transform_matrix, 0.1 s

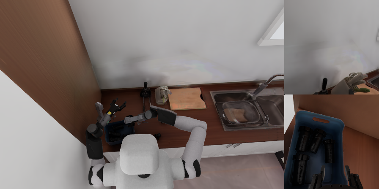R 405 105 152, 13 71 -69, 93 16 34, 46. L 467 128 372, 80 -60 -1, -59 -78 18, 70. Camera -112 15 1281, 57 -4 -82, -7 -100 0
right matrix: -0.354 0.927 0.126 0.405 0.681 0.163 0.714 0.105 0.641 0.339 -0.689 0.152; gripper: 0.046
left matrix: 0.113 -0.594 0.797 0.467 0.138 -0.785 -0.604 0.128 0.984 0.178 -0.006 0.372; gripper: 0.070

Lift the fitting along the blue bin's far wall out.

right matrix: -0.351 0.928 0.126 0.404 0.679 0.160 0.716 0.106 0.644 0.337 -0.686 0.153
left matrix: 0.113 -0.594 0.797 0.467 0.140 -0.784 -0.604 0.129 0.984 0.180 -0.006 0.372
